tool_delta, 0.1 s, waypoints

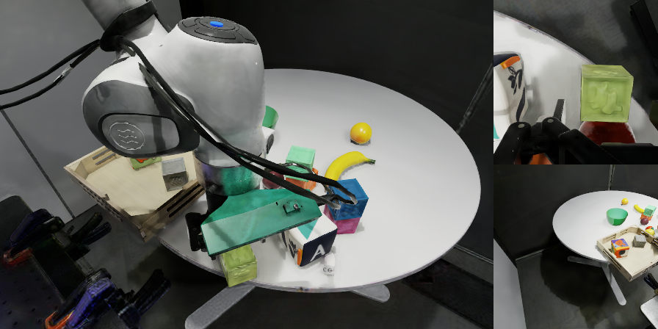R -26 413 271, 0 100 0, -94 0 -35, 84. Camera 487, -2 65 76, 100 3 0

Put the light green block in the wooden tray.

R501498508500500500499
